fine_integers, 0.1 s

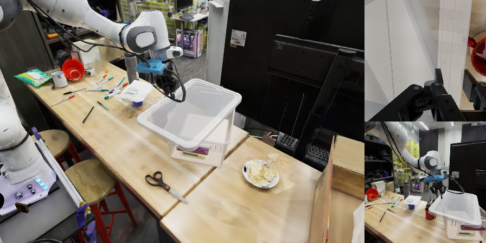R 570 -190 209, 4 -19 -98, -12 97 -19, 29. Camera 22 -794 699, 57 55 -62, 69 -72 0
57014,-18972,20916,-1910,30913,-2988,2943

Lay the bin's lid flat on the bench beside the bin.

54018,-17750,21202,2130,31382,-3423,0
